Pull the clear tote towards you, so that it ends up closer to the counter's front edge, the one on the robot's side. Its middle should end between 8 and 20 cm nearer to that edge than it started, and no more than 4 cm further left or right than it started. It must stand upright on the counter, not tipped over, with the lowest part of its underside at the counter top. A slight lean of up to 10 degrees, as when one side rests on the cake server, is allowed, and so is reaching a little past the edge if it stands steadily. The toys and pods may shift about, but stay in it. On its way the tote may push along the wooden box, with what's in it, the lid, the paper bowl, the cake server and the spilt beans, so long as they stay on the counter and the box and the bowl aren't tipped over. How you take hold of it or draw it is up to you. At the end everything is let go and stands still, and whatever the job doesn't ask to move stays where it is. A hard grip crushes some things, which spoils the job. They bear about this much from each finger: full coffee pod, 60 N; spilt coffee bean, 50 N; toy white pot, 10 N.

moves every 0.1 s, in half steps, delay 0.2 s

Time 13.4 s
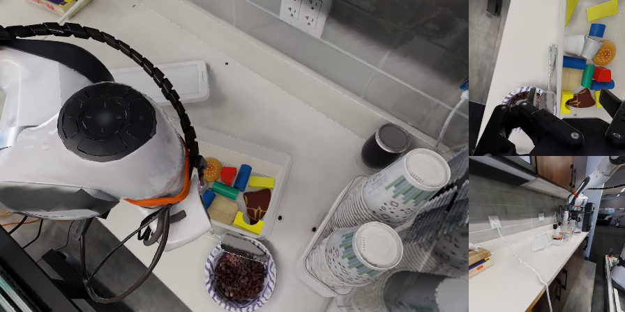C563 R481634292503600509533490594088e368526269

hold
hold
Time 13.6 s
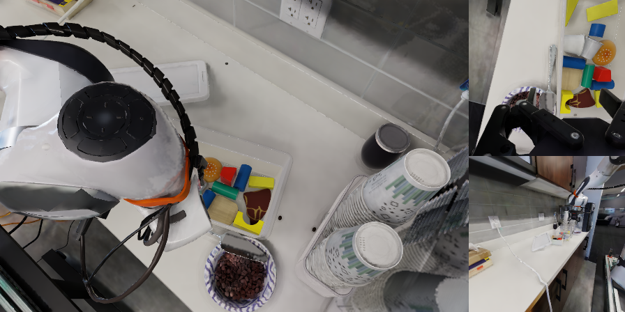C563 R481634292503600509533490594088e368526269

hold
hold
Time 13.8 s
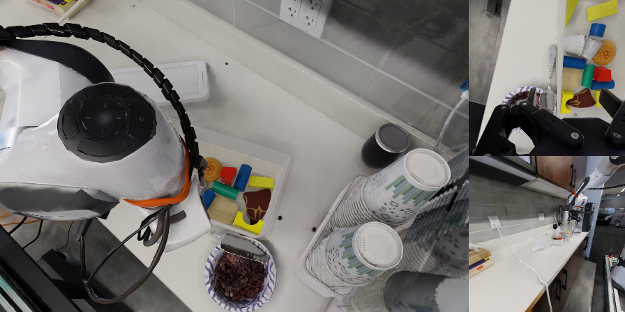C563 R481634292503600509533490594088e368526269

done
